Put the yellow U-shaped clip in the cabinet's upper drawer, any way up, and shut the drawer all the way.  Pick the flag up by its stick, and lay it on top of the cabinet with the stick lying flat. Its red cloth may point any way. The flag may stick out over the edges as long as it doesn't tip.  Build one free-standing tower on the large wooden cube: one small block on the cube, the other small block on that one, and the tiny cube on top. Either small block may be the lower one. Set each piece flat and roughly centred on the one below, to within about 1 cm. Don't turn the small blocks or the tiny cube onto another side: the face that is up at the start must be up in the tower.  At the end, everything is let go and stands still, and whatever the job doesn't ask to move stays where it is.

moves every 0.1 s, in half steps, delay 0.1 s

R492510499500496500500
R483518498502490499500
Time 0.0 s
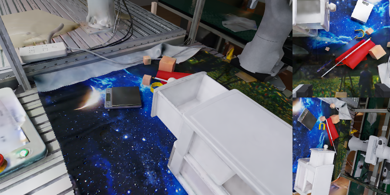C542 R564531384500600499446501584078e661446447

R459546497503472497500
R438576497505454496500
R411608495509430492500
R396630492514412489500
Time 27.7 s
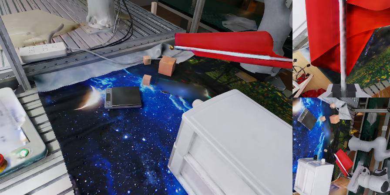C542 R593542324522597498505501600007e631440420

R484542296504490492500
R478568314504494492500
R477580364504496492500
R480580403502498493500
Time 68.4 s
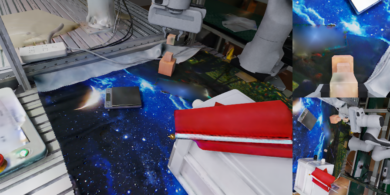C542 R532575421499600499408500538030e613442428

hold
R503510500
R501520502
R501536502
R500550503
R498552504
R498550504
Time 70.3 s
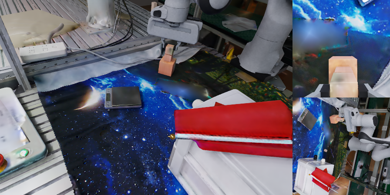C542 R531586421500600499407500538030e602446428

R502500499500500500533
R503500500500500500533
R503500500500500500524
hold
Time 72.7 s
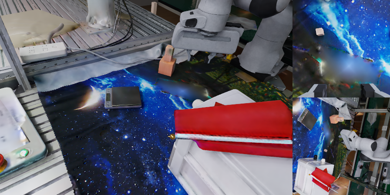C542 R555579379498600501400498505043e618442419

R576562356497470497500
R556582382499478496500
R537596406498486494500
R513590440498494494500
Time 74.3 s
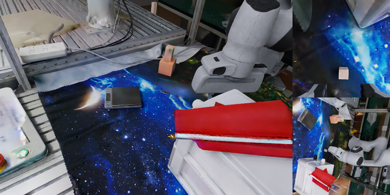C542 R567597356500600499401500490042e600451406

hold
hold
hold
hold
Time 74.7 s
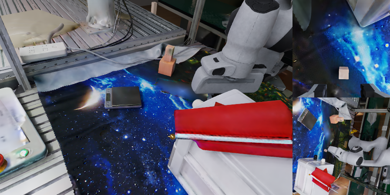C542 R567597356500600500401500490042e599451405

hold
R500514500500502500500
R500526500
R498550501500506500500
R497570500497506500500
R497572497497506500500
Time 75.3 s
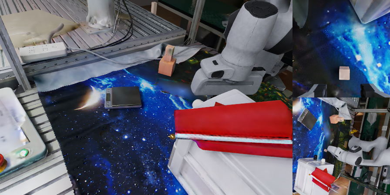C542 R567601357500600501400500492042e597454402

R498570494
R496554493
R495538491
R494520492
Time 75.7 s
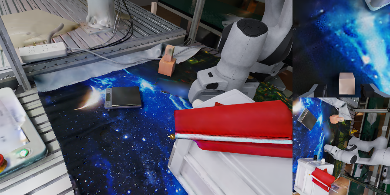C542 R567611357501600502400501493042e592459396

R495506494494500502500
R495498494494500502500
R496494495494500502500
R496494495494500502500
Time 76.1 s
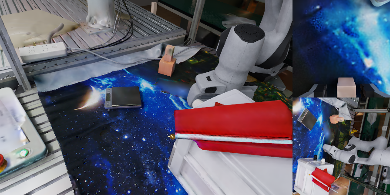C542 R567612357501600502400501493042e591461394

R497494497494500502500
R499496498
hold
R503498503
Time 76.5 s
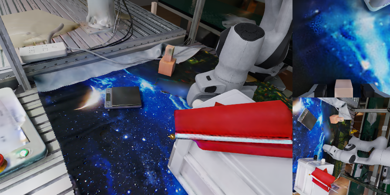C542 R566612356500600500400500493042e591461394

R504498505
R505500503
R504500505
R503498503
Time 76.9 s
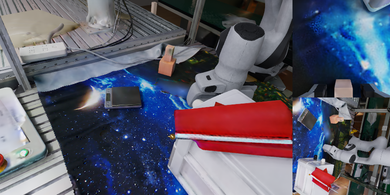C542 R566612356500600499400500493042e591461394

hold
hold
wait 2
R500498500500500500494
R500498500500500500494
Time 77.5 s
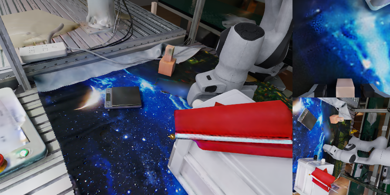C542 R567612356500600500400500493037e591461394

R500498500500500500489
R500498500500500500489
R500498500500500500489
R500498500500500500490
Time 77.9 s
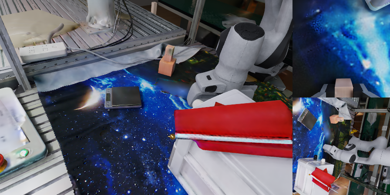C542 R566612356500600499400500493020e591461394

R500498500500500500494
R500498500500500500490
R500498500500500500494
R500498500500500500494
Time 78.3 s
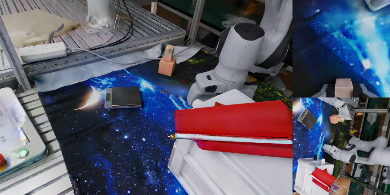C542 R566612356500600499400500493019e591461394

R500484500500500500494
R500470500500500500504
R500430503500504500500
R499394506503506500500
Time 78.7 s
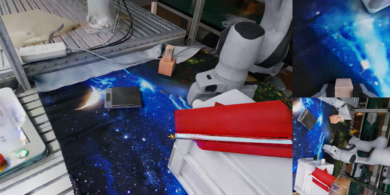C542 R566610355500600498400500494019e593458398

R495348519503514500500
R490316532504518502500
R483314558504518502500
R479324582505518503500
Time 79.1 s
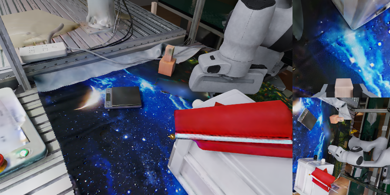C542 R563589356501600498400501505019e606448410

R467366612504520502500
R459402627501522502500
R445440645500524500500
R434466657499526498500
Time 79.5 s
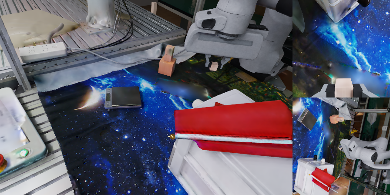C542 R555570374498600501402498517019e626440419

R428478662496526495500
R424482660496526495500
R423480656496522495500
R421478653499518496500
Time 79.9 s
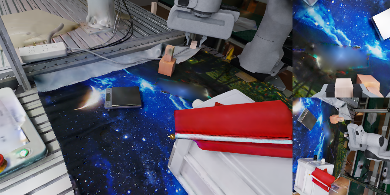C542 R544568400498600500406498534019e629440424

R426488630499510496500
R432502610
R449524567
R464542535499496493500
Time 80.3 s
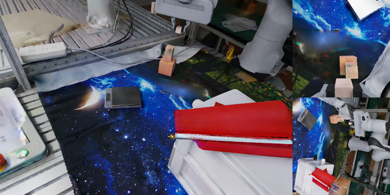C542 R536565419497600500408497540019e627440427

R474540509499494493500
R476532496499494496500
R478520495499494498500
R481512495499494498500
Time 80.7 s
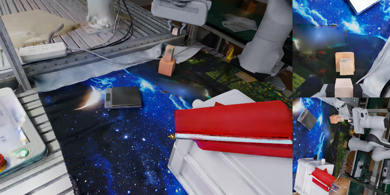C542 R534569422499600500409499541019e622440428

R481510495499494498500
R482508497499494498500
R483510495
R489510496
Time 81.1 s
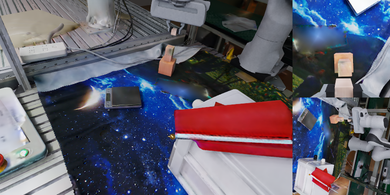C542 R532569422499600500408499539019e620440428

R493508498
R499504498
hold
R502496499
